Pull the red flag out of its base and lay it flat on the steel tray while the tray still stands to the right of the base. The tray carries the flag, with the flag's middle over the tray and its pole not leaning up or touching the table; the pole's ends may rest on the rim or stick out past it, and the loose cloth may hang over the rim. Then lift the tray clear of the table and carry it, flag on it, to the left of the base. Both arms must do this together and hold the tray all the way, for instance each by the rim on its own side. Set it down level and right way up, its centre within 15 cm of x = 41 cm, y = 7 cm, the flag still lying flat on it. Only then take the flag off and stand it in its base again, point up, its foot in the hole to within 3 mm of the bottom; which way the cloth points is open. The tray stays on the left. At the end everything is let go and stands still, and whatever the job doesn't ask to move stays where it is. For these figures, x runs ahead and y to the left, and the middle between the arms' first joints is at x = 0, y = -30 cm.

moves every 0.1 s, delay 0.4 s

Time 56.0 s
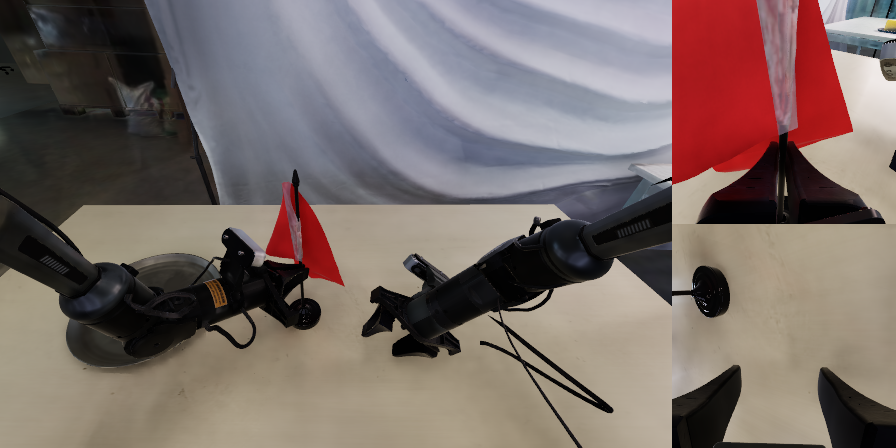C537 R519609317442581511579559485058 L488591338574525563565500424005

L501502499
hold
hold
hold
hold
L500503500
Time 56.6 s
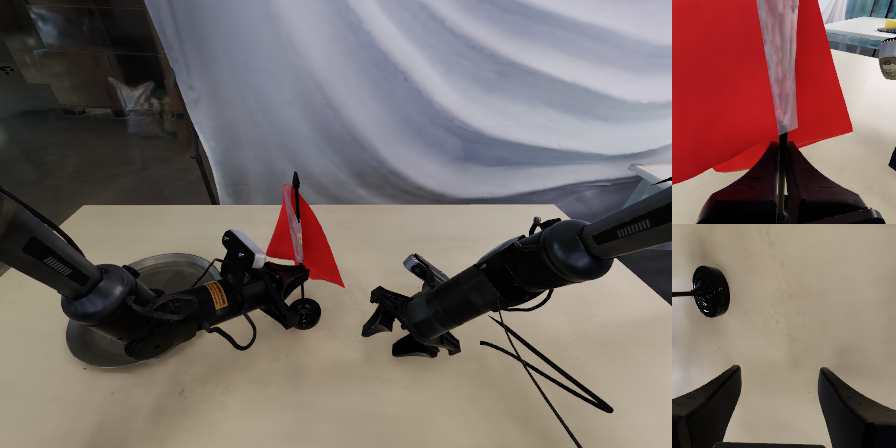C537 R519609317442581511579559485058 L488592338574526563565500424005

L500506500
L500506500
L500507500
L500508500
L500506500
L500504500
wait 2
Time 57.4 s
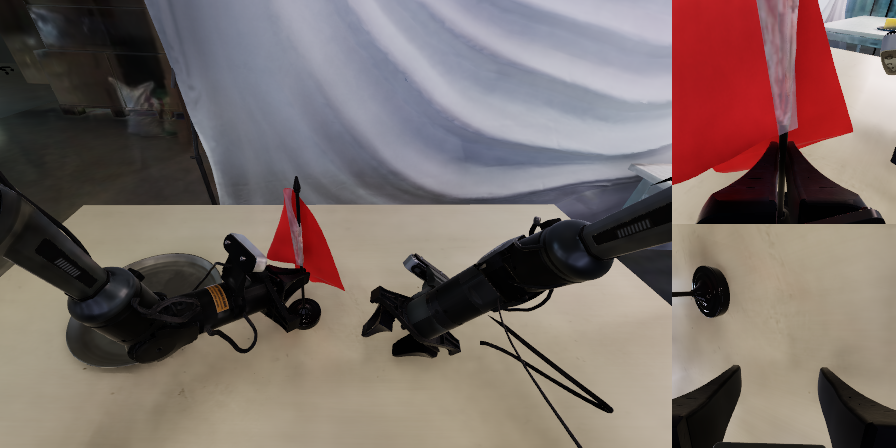C537 R519609317442581511579559485058 L488594338574526563565500424005

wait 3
L500501500500500500516
L500501500500500500516
L500501500500500500512
hold
L500497500
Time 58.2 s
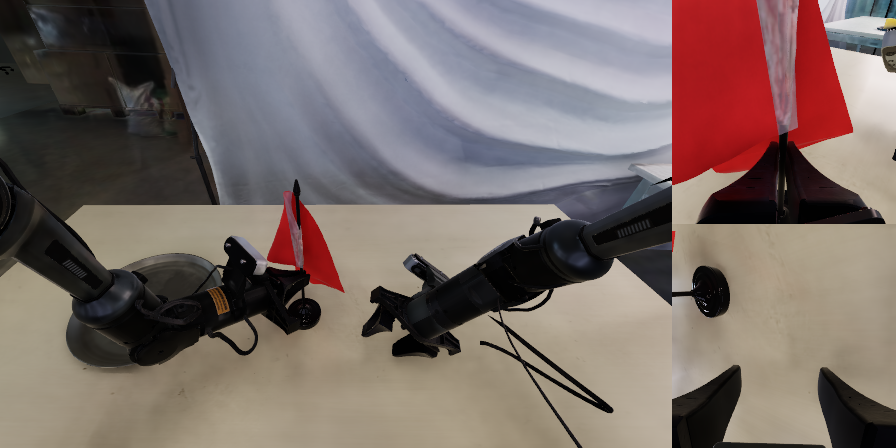C537 R519609317442581511579559485058 L488595338574526563565500424013

L500497500
L491495492500500500514
L482492485500500500514
L475488479499500502524
L474485479498501504517
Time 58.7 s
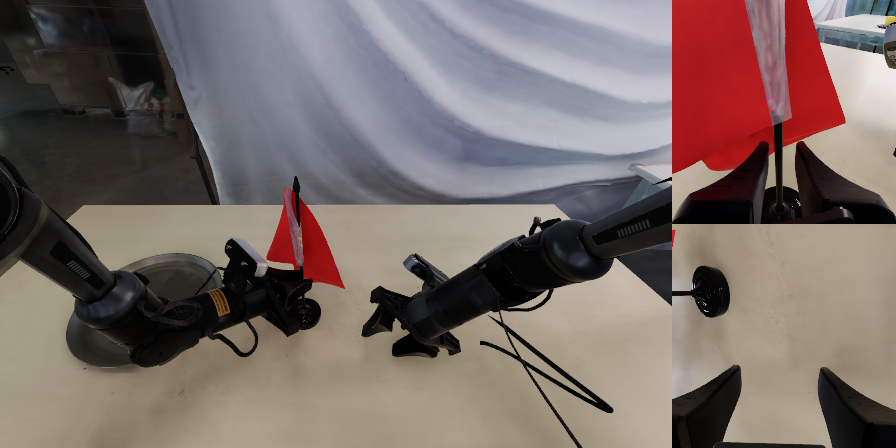C537 R519609317442581511579559485058 L488596337574527562565500424023

L478486480497501505509
L481491483496501505500
L487496488496501504500
L489497490496500504510
L490497491496500504510
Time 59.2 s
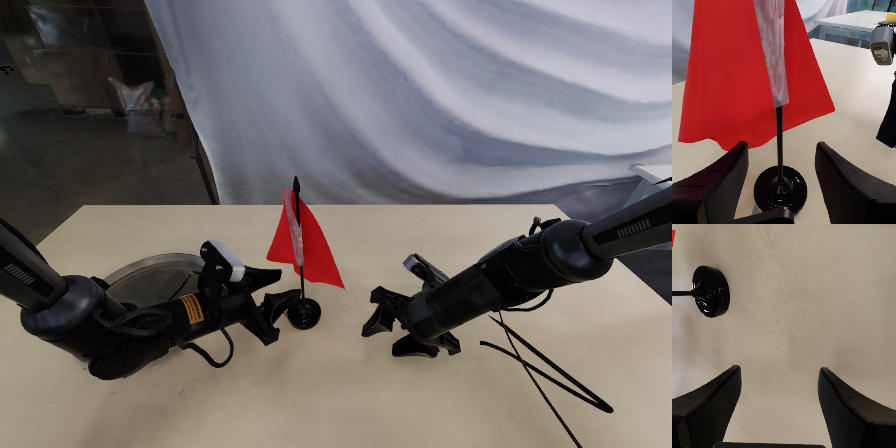C537 R519609317442581511579559485058 L480591331573530562565501424049

L489497492496500503505
L490497493497500503500
L491497493497500503500
L491498493497500503500
L491498493497499503500
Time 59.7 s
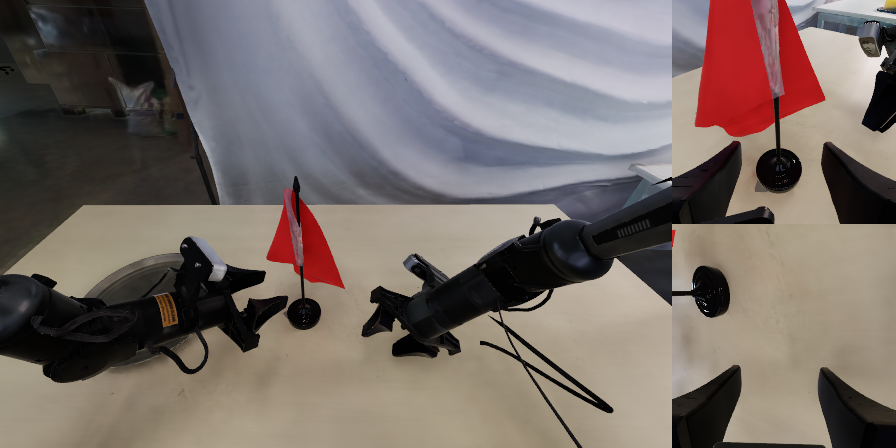C537 R519609317442581511579559485058 L476589327571536560564501423059

L492499494497499503500
L494499496498499502500
L496500498
L497500499
L497500499
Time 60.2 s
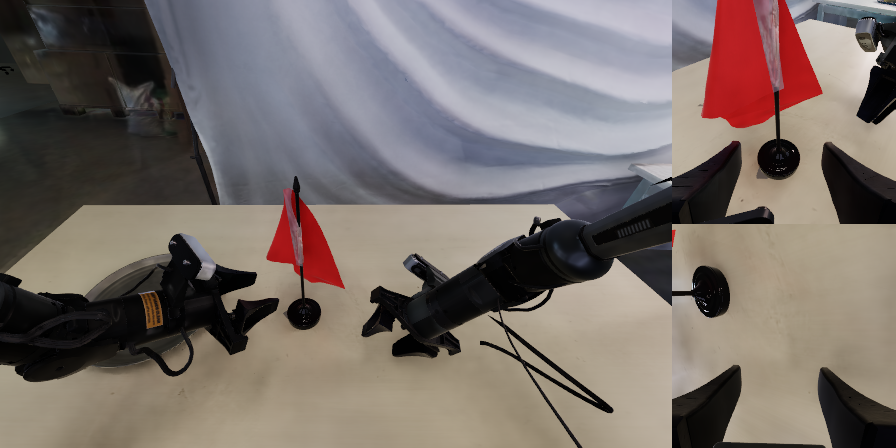C537 R519609317442581511579559485058 L473588324570539559564501423059

L497500499
L497501499
L498501500
hold
hold
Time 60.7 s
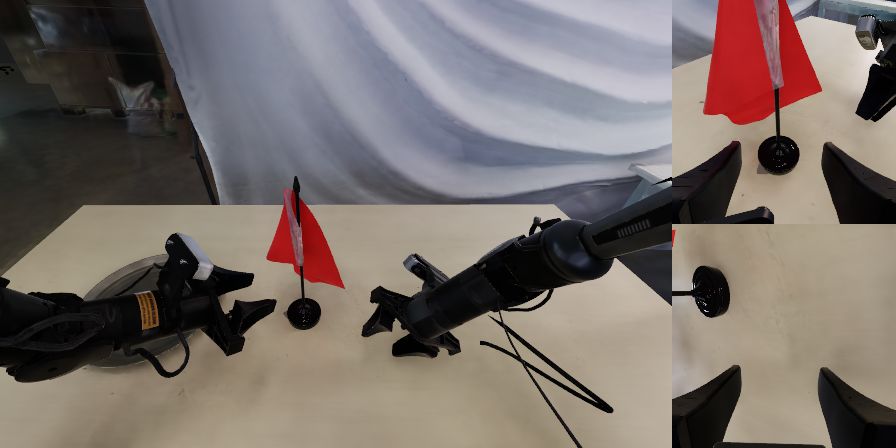C537 R519609317442581511579559485058 L473588324570540559564500424059

hold
hold
hold
hold
hold
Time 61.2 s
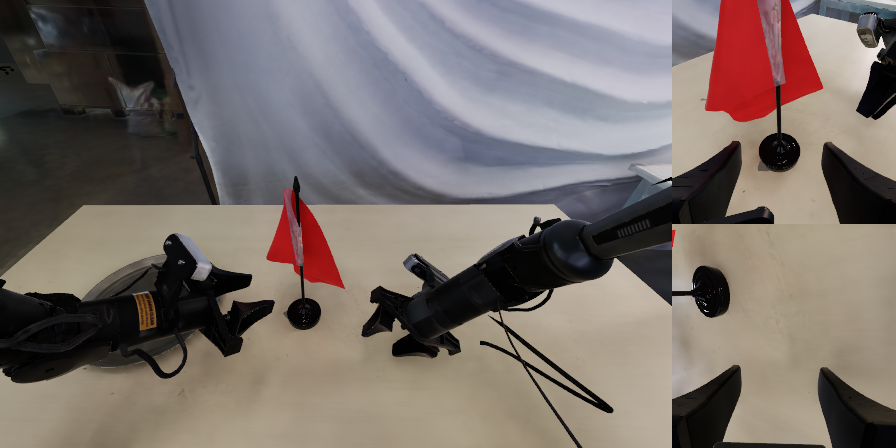C537 R519609317442581511579559485058 L472588324570541559565500424059

hold
hold
hold
hold
hold
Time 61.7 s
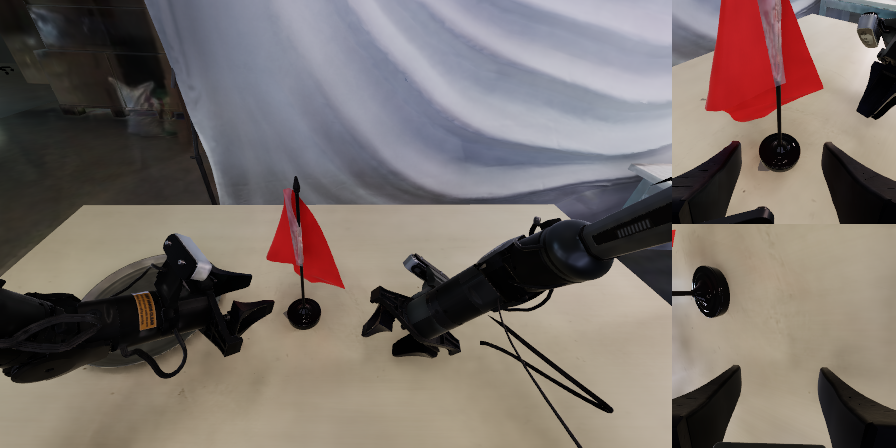C537 R519609317442581511579559485058 L472588324570541559565500424059

hold
hold
hold
hold
hold
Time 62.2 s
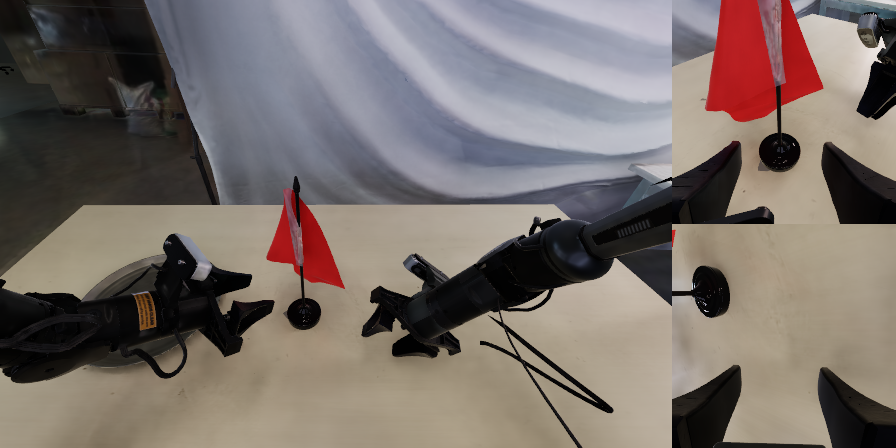C537 R519609317442581511579559485058 L472588324570541559565500424059

done
